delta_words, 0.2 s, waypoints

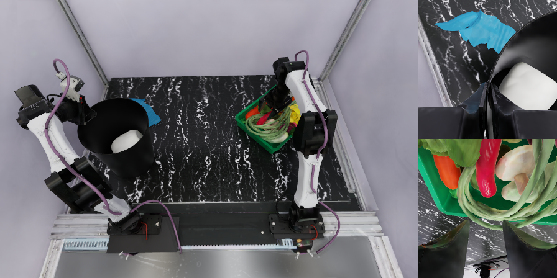R 228 805 611, -8 99 11, 66 14 -74, 43. L -432 671 524, 36 53 77, 91 -2 -41, 6. Camera 936, -2 86 52, 100 2 0

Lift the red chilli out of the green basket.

R down 2 tipaway 0 open 1 L right 8 down 12 near 12 tipnear 5 ccw 1 tipright 3 close 6
